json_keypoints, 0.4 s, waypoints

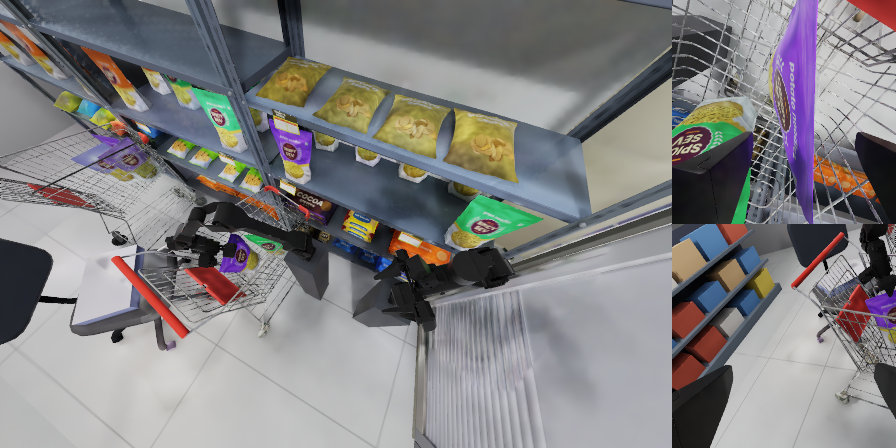R -87 -96 312, -58 74 -34, 80 46 -38, 85. L -149 568 -87, 17 -2 -99, -33 94 -7, 62. Camera -213 -17 815, 43 19 -89, 45 -89 3
{"right": {"points": [-17.5, -184.5, 352.6, -129.5, -119.8, 331.8, -44.7, -71.7, 291.7]}, "left": {"points": [-169.4, 570.7, 31.0, -162.7, 607.0, -90.3, -136.0, 530.0, -84.4]}}

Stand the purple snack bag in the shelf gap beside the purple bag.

{"right": {"points": [-17.6, -184.3, 352.5, -129.7, -119.6, 331.7, -44.8, -71.5, 291.6]}, "left": {"points": [-159.3, 574.2, -4.9, -151.5, 605.4, -125.8, -128.7, 538.5, -120.9]}}
